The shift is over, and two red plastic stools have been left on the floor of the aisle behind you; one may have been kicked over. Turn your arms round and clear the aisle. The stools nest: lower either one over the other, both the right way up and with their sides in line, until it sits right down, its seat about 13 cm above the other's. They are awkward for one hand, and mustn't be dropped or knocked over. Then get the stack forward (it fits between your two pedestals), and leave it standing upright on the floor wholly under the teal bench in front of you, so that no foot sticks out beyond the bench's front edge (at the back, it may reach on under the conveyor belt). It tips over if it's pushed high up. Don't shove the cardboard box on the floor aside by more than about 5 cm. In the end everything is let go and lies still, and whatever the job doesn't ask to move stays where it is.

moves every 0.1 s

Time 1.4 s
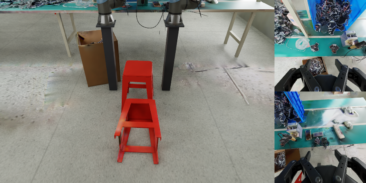C540 R597536746502588547600500495088 L413535753501587549600499498088

R495501501500498500500 L492502499499497500500
R489503502500497500500 L485504498499495500500
R474507504499492500500 L463508494497488499500
R463510505498490500500 L448512491497483498500
R447514505498484500500 L427517481495475497500
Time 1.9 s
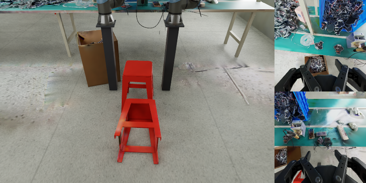C540 R587539747497589546600500505088 L400538750495589546599498514088

R438517504497482499500 L419520475494471498500
R430519499497479499500 L413522463493468497500
R429518495497480499500 L416522457494468497500
R428519488497479499500 L421522447495468496500
R428518485497478499500 L425522443495468496500
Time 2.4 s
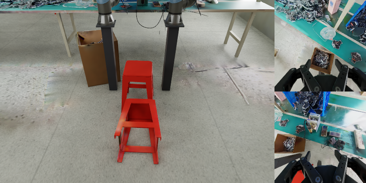C540 R556547744485591539593500536088 L363548730480593531580497560088

R428519478497477498500 L432522435495468496500
R427520473497477498500 L436522430495468496500
R428519465498477498500 L445521423495468495500
R430519460498476498500 L450521420495468495500
R432519451498475497500 L459521414495467495500
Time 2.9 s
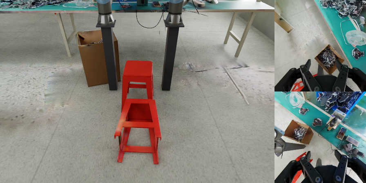C540 R524556728476593528574499568088 L338557696476596512541499591088

R434519446498474497500 L465521412496468495500
R437519437498474496500 L476521408497467494500
R440519432498473496500 L482521407497468494500
R447519423498472496500 L493520408497468494500
R452519419499471496500 L498519409497469495500
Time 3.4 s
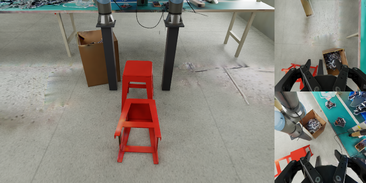C540 R498564697472595514539498592088 L330566655483598496491502600088

R462518413500471496500 L508519413497470495500
R468517411500472496500 L513519416497471495500
R479517408500472496500 L521517422498472495500
R485517406500471496500 L524516425498473495500
R497516404501471496500 L529515432499474495500
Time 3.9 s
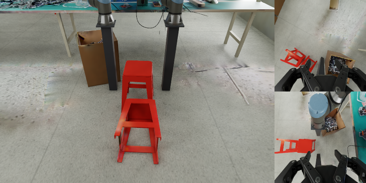C540 R488572656475597502494497600088 L339574618494599487449508586088

R504515405502471496500 L531515436499476495500
R515514406502471496500 L535513443499477495500
R521514407503471496500 L536513447499478496500
R532513410503471496500 L537512453499479496500
R539512413503471496500 L537512456500480496500
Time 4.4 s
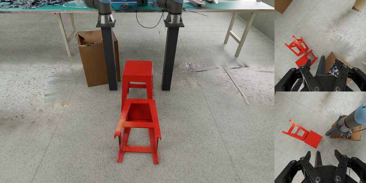C540 R498578614481598495450495587088 L355579594506599486423513563088

R548511418503471497500 L536510462500482496500
R555511422504471498500 L536510466500483497500
R563510428504471498500 L535508471499485497500
R568509434504471498500 L534508474500485497500
R575508441504471498500 L531507478500487497500
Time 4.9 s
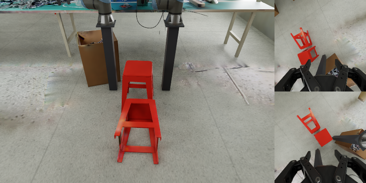C540 R526583581488599494417493555088 L371583580514598488411518542088

R580508447504471499500 L529508480500487497500
R582507457504472500500 L525506484500490498500
R582506464504473500500 L523506486500491498500
R570504476503478500500 L517504490500493499500
R560503483502481500500 L514504493500495499500
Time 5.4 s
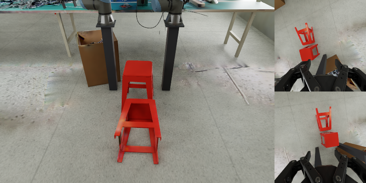C540 R561586565490599495402491517088 L382586574519598491406521528088

R539501492501488501500 L508502496500497499500
R527501494501492501500 L506501497
R510500497501497500500 L502500498
R505500498
hold
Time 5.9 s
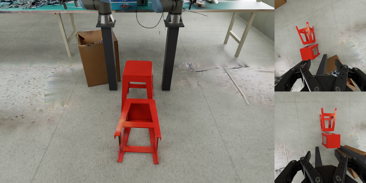C540 R570586564490599496401491507088 L384586574520598491406522526088

hold
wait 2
L502503494501501501500
L505505488503503501500
L512513471506508501500
L518518459508513502500
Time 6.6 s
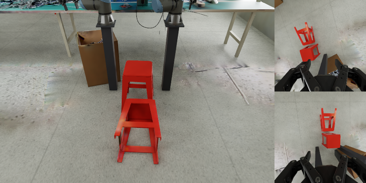C540 R570586564490599496401491507088 L386589567518598495408519533088

L530528443510517504500
L537532437511519505500
L546538436510520506500
L549540440509520507500
L554544446507519508500
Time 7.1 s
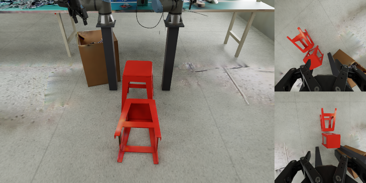C540 R570586564490599496401491507088 L406604540509599505421504561088

L556545448506519508500
L560547455505518509500
L561548458504517509500
L563551465503516510500
L564552468502516510500
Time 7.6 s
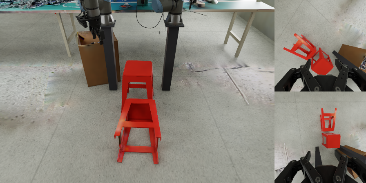C540 R570586564490599496401491507088 L434626522497599511441490580088

L566554475500516510500
L565555478499516509500
L565558485498515509500
L565559487498515509500
L564561494497514509500
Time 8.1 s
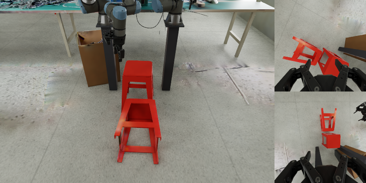C540 R570586564490599496401491507088 L464652514485598510464485592087

L563562496496514509500
L561564502495513508500
L560566505495512508500
L556569510494512507500
L554570513494511507500
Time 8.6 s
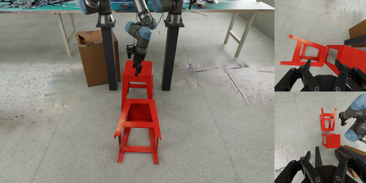C540 R570586564490599496401491507088 L491681516475597506485490598087

L548572517493511506500
L546573518493510506500
L539577521493510505500
L536579522493509505500
L526579523494508504500
